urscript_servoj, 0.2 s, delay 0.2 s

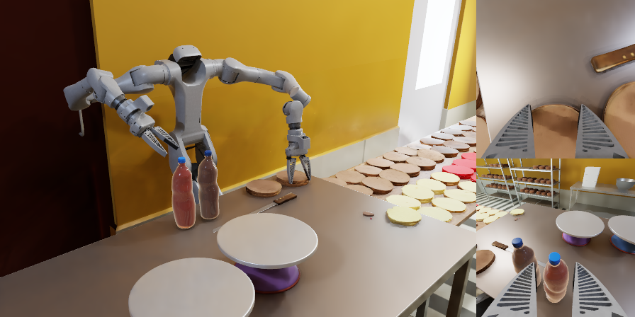R joints -147 -52 86 -137 73 -60 28, 403 -383 308, 73 33 -61, 41 -91 0, 69. L joints 28 70 66 -108 -118 64 44, 494 268 32, 25 -8 -96, -32 -95 0, 89. Camera 1669 -1187 812, -70 63 -34, 67 74 0
servoj([-2.5623, -0.9019, 1.5063, -2.3855, 1.2818, -1.0389, 0.4858]) # right
rq_move(108) # right
servoj([0.4902, 1.2158, 1.1474, -1.8872, -2.0664, 1.1151, 0.7594]) # left
rq_move(65) # left

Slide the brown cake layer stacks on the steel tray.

rq_move(106) # right
servoj([0.4371, 1.2103, 1.1446, -1.8756, -2.1508, 1.1557, 0.8183]) # left
rq_move(64) # left
